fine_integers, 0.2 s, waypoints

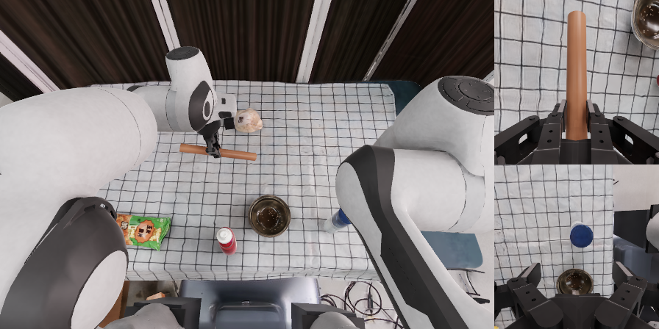R 328 -251 298, -3 1 -100, -100 3 3, 85. L 505 100 138, -19 -11 -98, -98 -10 20, 21. Camera 140 -20 865, 40 3 -92, 4 -100 -2
32756,-25089,29825,21727,-22471,-494,8491,50523,10048,13759,21844,-19560,-950,2142

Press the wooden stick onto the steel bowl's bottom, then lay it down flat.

32755,-25089,29824,21727,-22472,-494,8492,52255,11738,11446,20591,-20249,809,0
